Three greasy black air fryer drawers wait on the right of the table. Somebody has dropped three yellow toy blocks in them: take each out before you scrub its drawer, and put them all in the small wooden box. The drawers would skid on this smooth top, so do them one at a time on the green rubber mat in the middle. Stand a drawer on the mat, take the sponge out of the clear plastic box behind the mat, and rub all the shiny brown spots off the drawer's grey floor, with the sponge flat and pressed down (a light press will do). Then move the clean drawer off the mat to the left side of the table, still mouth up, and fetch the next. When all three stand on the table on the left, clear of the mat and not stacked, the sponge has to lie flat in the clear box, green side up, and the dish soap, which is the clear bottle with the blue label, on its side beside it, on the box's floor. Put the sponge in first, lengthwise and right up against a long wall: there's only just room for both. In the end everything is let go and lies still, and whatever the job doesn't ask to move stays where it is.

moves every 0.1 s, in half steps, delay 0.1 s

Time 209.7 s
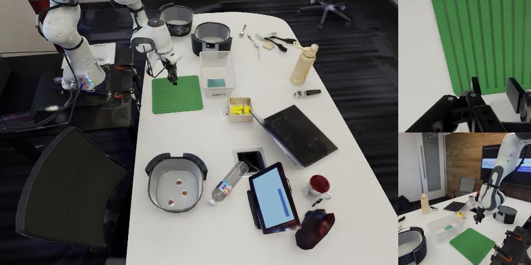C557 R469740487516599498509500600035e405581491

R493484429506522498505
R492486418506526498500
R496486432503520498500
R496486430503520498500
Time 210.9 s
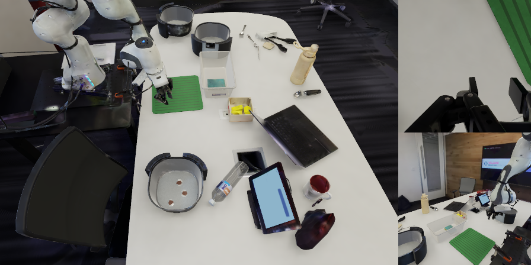C557 R462740455517599498544494590041e399581471

R504490424506522501500
R502492415507524502500
R506494430507520502500
R505496425507520502500
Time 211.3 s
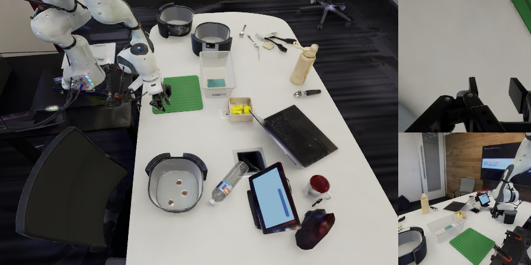C557 R459739443517598498555492583041e396581466

R506498422508522501500
R504500414508526501500
R508502428508520501500
R507504424508520501500
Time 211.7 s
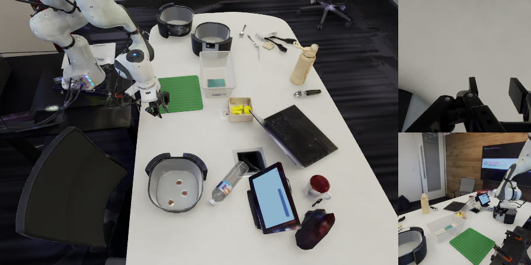C557 R457738432517598497565491576041e394581462

R507504421508522501500
R507504411510526500500
R509504427508520501500
R507504421508520501500
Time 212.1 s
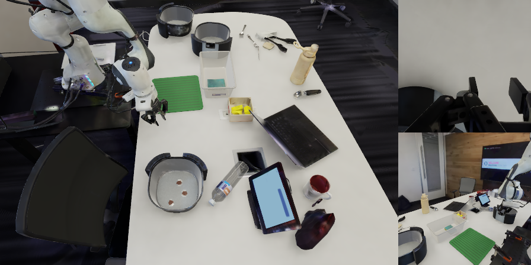C557 R455738420517598497574489567041e392582458

R506504417508522501500
R504504406510526500500
R505504421508522501500
R504504416508524501500
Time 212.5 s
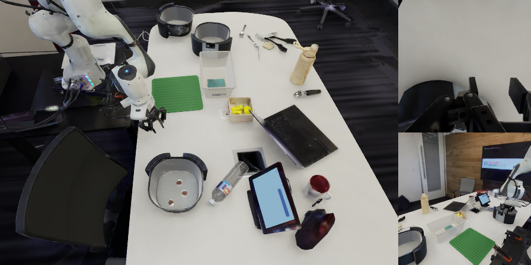C557 R453738409517598498581487558041e391584454

R503506412508526501500
R503504402510530500500
R506504420510524500500
R505504415510526500500
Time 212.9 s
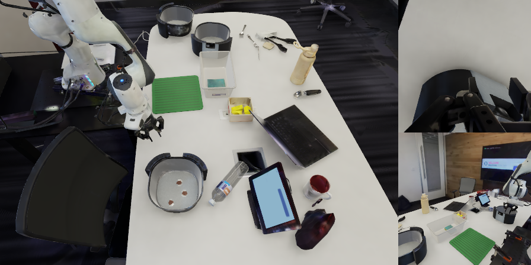C557 R451737396517598498587486546041e390586450

R503506412511528501500
R503506402511532501500
R505506418508526501500
R505506415508526501500
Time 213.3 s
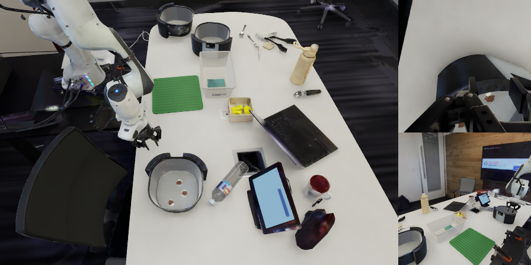C557 R449737386517599498592485536041e390588446

R503506412508528501500
R501506400510532500500
R504506416508526501500
R502510415508526501500
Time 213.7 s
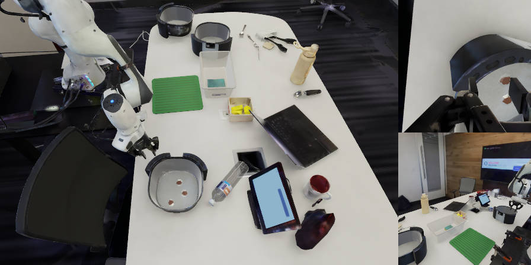C557 R447737375517599498596484524041e390592443

R503512422508524501500
R504512424510524500500
R505512431508522501500
R505510438508520501500
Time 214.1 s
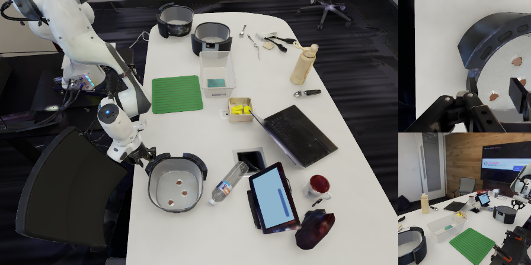C557 R445738365517599498598483514041e391595439

R507510454507514502500
R509512463506512501500
R510514467506510501500
R508514471506510501500
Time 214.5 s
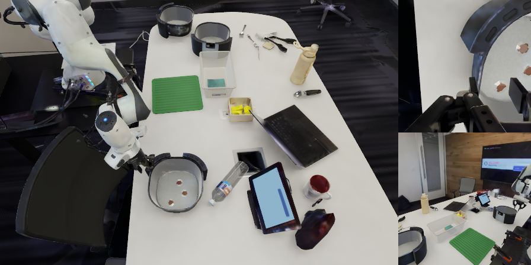C557 R445739359517599498598483508041e391598436

R507514470506510501500
R505514471507510502500
R505514471507510502500
R506512472506508501500
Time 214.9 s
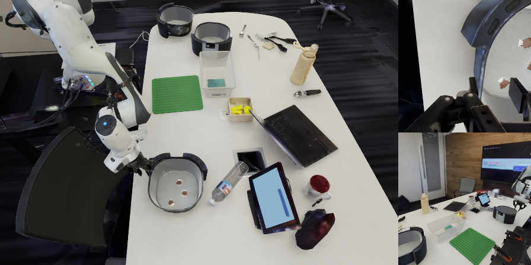C557 R445741356517599498598483505041e392600435

R509508478506506501500
R508506484506506501500
R509504488506504501500
R509502488506504501500
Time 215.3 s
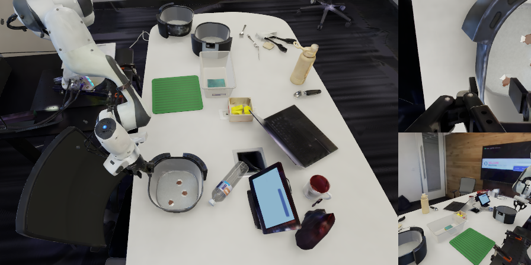C557 R444742355517599498599483503041e392602434

R507502490506504501500
R507500490
R504502492
R502502496
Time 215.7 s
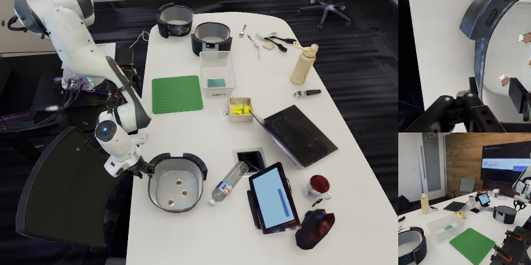C557 R445742354517599500599483501041e392603433

hold
hold
hold
hold
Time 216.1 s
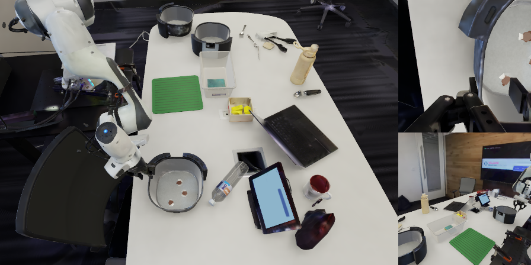C557 R446743353517599500599483501041e393605432

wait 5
R498518504
R498536507
R502566509
R508590507498502501500
R511580501
R521586494
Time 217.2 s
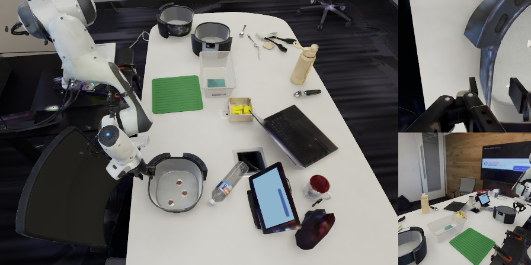C557 R444750356515599502599485500041e394607431

R527590489495502496500
R525568486495502496500
R525564486496502495500
R525556486496502495500
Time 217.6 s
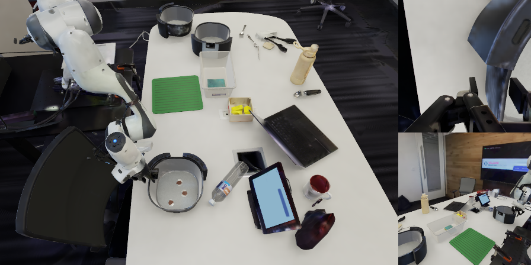C557 R445761356514599502599486501041e396615428

R523540487496502495500
R521526489496502495500
R519514488496502495500
R517508489496502495500
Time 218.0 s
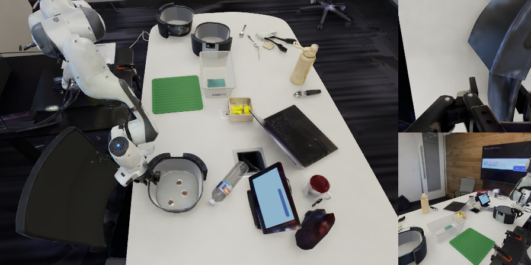C557 R446766356514599502599486501041e398620426

R515506493496502495500
R514506495496502495500
R512506496496502495460
R508506497498502497460
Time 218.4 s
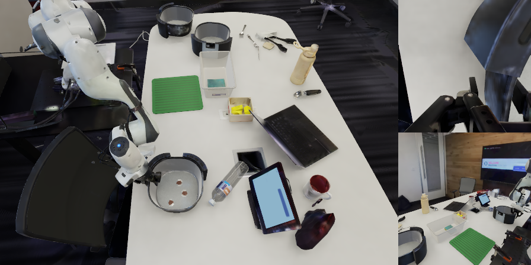C557 R448766355515599501599485500039e398620426

R503504498499500498462
R499502498499500498472
R499498498500500500482
R500498500500498500491
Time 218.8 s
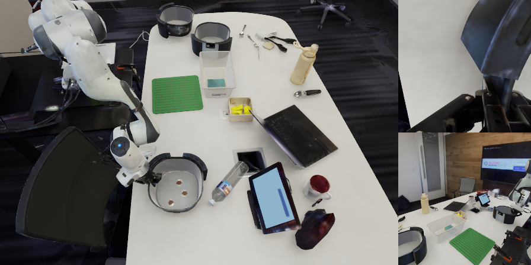C557 R448767355516599500599484500007e398621426

R498498501500498500494
R498498501500498500494
R498498501500498500494
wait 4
R498474501
R498450501
R498428501
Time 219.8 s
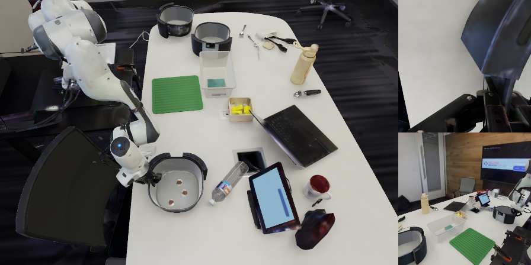C557 R449767355516599500599484500006e398621426

R498408501
R498414504
R498424507
R497438510
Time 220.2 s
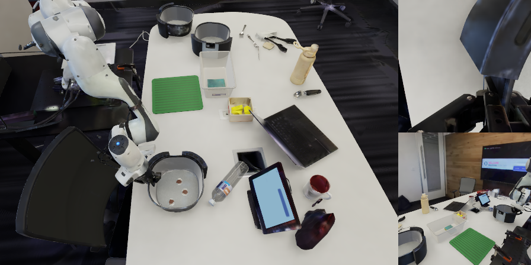C557 R449763353517599499599483501006e397618427

R496452511
R496458511
R498460507
R501464502
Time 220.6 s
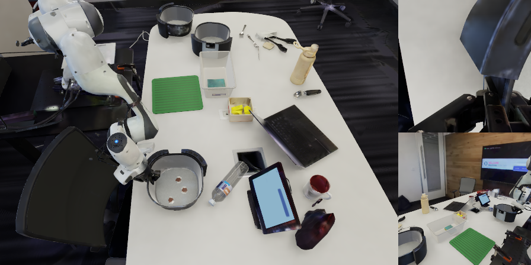C557 R448759355516599500599484501006e397615428

R502474499
R502488499
hold
R502508499
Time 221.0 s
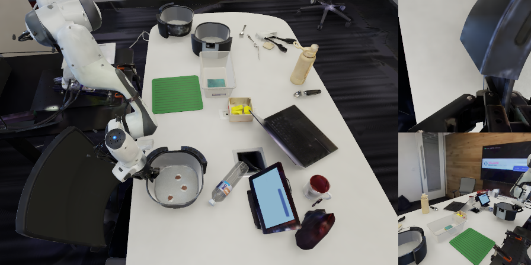C557 R448755355516599500599484501006e396612430

R500510497
R504508495
R504506492
R504506492
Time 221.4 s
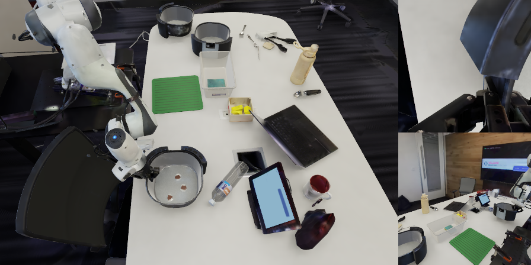C557 R448755356516599500599484500006e396612430

R504506492
R504506492
R504506492
R505504491
R504502492
R502502493
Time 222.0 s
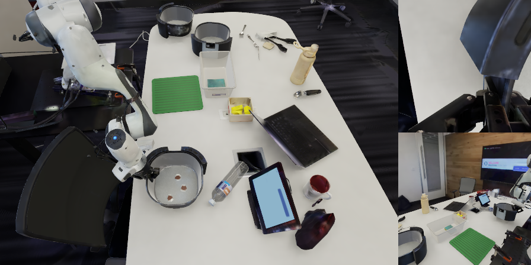C557 R448756355516599500599484500006e396612429

R502500496
hold
hold
hold
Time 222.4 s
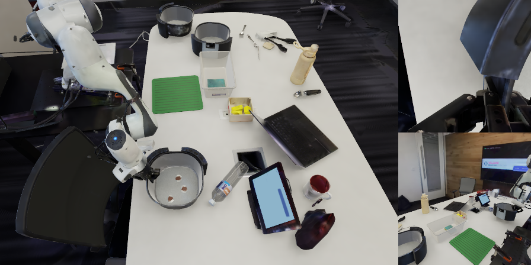C557 R448756354516599500599484500006e396612430

hold
R498474501
R498448501
R498402501
R498360507
R496338521503498500494
R492332539506496501494
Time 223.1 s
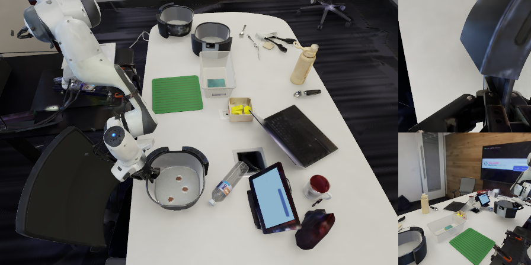C557 R450746351517599497599483501006e396608432

R490372576507486502494
R489414604506476505494
R489454610506474505494
R492480620505468504494
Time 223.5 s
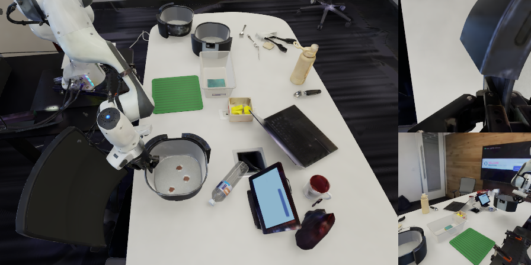C557 R452728356517599498598483506006e393596439

R494488623505464504494
R497488621503460500494
R500482618500458500494
R500478618499458498494
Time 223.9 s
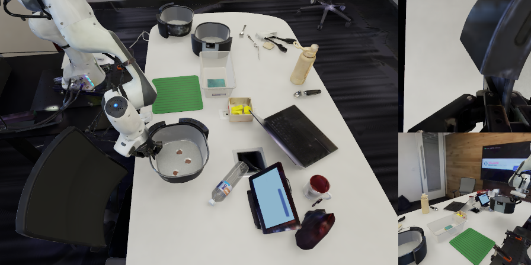C557 R453728371515599504597485521006e392591445

R499478617499458498494
R499478617499458498494
R496478616499458498494
R495478615500458500494
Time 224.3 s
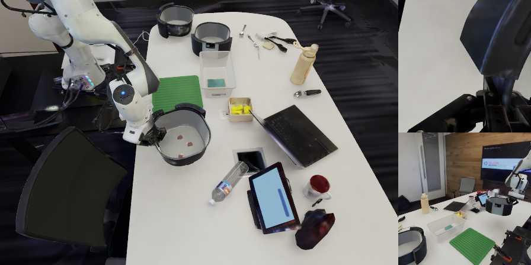C557 R456728388514599507590485541006e391586450

R495478615500460500494
R495478615499460498494
R495478615499460498494
R489480587499468498494
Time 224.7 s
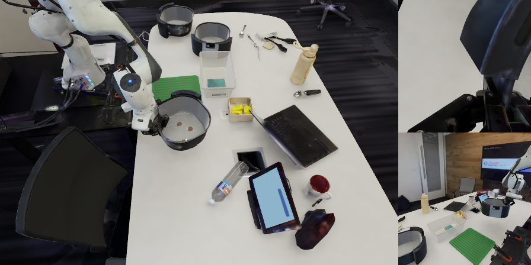C557 R458728401512599509582485555006e390583454

R488480585499468498494
R489480587499466498494
R490480599499464498494
R489480584499470498494
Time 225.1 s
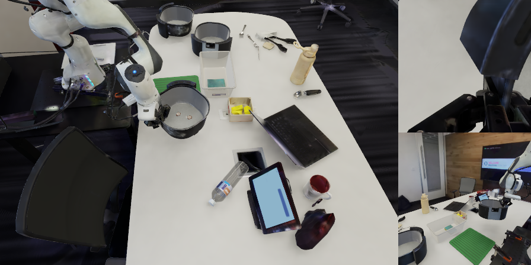C557 R459728412511599511574484566006e390581459

R490480589499470498494
R490480591497468500494
R490480599499464498494
R488482583499470498494
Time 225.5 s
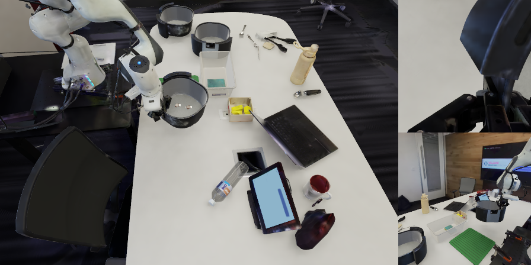C557 R461727426510599512562484577006e389579463

R488482585499468498494
R486482587499468498494
R486482597499464498494
R487482581500472500494
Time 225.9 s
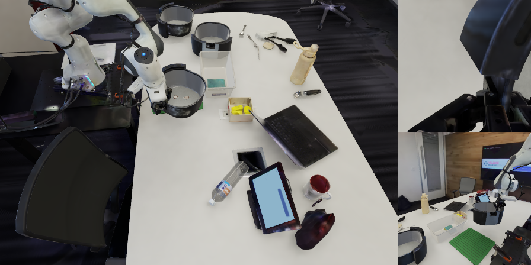C557 R461727436508599514552484584006e389577467

R486482584500470500494
R486482587499470498494
R488482595499466498494
R485482579499472498494
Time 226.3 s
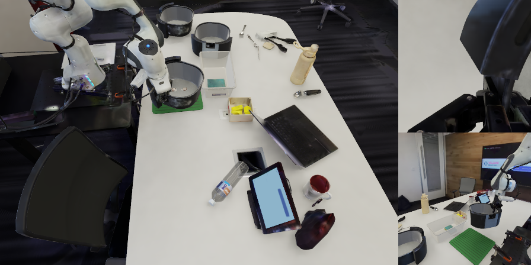C557 R462727448506599515541484590006e389576471

R485482582500470500494
R486482584500470500494
R488484593500466500494
R486484577500472500494
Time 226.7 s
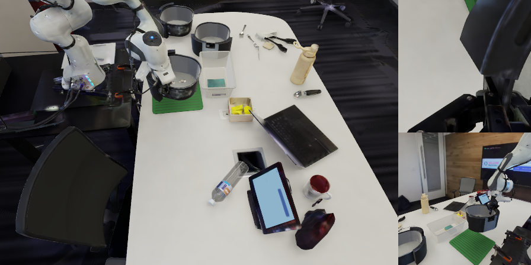C557 R463727460504599515528484595006e388575474

R485488579500470500494
R485492582502470499494
R485496582502468499494
R485524569502474499494
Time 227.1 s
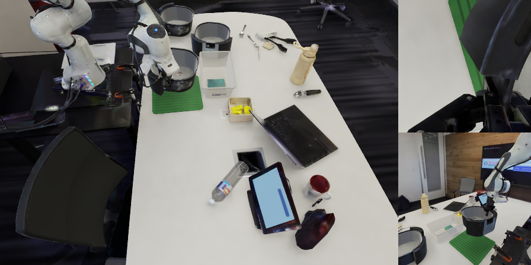C557 R463727472502599516515484597006e389574477

R486550554500480497494
R487550533500486500494
R488572517501490502494
R489584506501492502494
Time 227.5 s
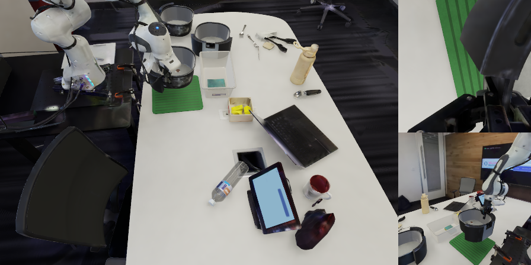C557 R463731480502599516507484598006e393576477

R494572499
R496580501
R501586504
R504570505
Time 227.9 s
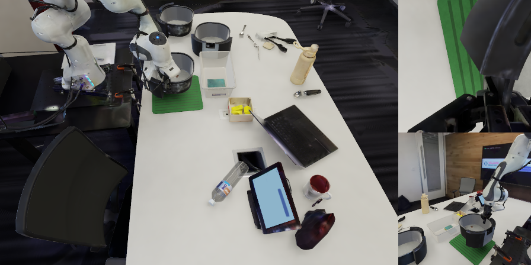C557 R461742480502599516505484599006e401582473

R502580506
R500586507
R499572506
R498566507
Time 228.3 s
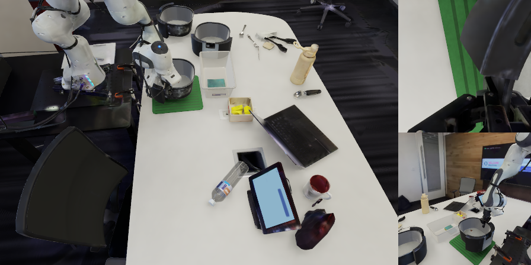C557 R462754480502599516505484599006e411590469

R498558507
R496544505
R495532506
R493524508
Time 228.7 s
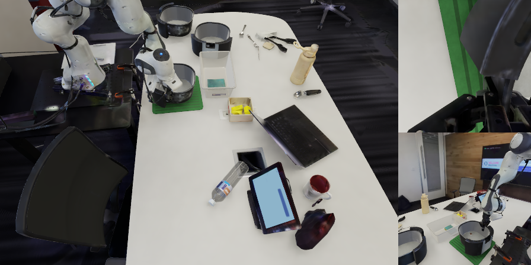C557 R462761480502599516506483598006e416596467

R492520506
R490518507
R489518506
R488514507
